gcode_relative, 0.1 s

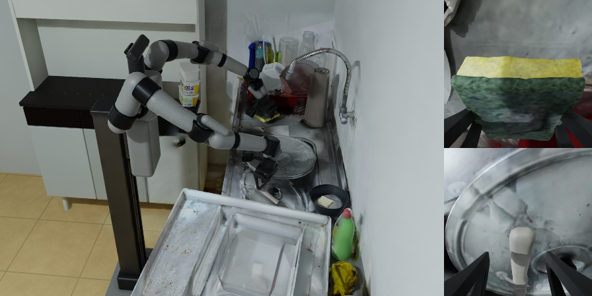R 475 -44 19, -21 -9 -97, 31 94 -16, 54. L 475 493 40, 24 26 -94, -72 69 1, 64. Camera 496 -1528 1208, -10 82 -56, 99 12 0

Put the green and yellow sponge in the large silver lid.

T1 G91 G1 X-2.6 Y-3.6 Z14.0 A0.2 B-0.4 C-0.2 S90.0
T2 G91 G1 X5.3 Y-13.3 Z5.8 A0.2 B-0.2 C-0.7 S22.6
